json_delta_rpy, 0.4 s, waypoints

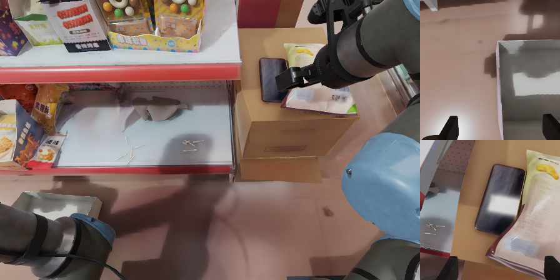R 427 -217 562, 49 9 -87, 19 -98 0, 88. L 281 708 126, 21 -2 -98, -10 -100 0, 88. Camera 68 -21 945, 51 0 -86, -2 -100 -1

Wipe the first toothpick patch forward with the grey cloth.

{"right": {"position": {"x": -28.8, "y": 199.0, "z": -59.7}, "rotation": {"roll": 0.1, "pitch": -1.3, "yaw": 14.4}}, "left": {"rotation": {"roll": 0.0, "pitch": 0.1, "yaw": 0.0}}}
